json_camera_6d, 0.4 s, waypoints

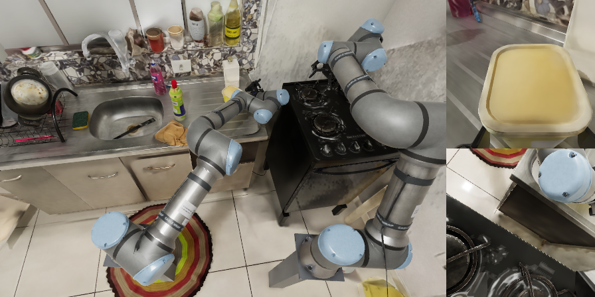R 434 -298 1125, -36 46 81, -61 -78 17, 88. L 90 -276 1388, -63 -10 77, 64 -63 44, 88. Camera 1159, 1 -56 -83
{"right": {"position": [0.434, -0.298, 1.125], "rotation": [-0.706, 0.431, -0.562, -0.607, -0.776, 0.169], "gripper": 0.088}, "left": {"position": [0.090, -0.276, 1.388], "rotation": [-0.441, -0.770, -0.462, 0.636, -0.631, 0.444], "gripper": 0.088}}

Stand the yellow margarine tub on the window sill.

{"right": {"position": [0.434, -0.298, 1.126], "rotation": [-0.707, 0.431, -0.562, -0.607, -0.776, 0.169], "gripper": 0.088}, "left": {"position": [0.073, -0.278, 1.407], "rotation": [-0.441, -0.770, -0.462, 0.636, -0.631, 0.445], "gripper": 0.087}}
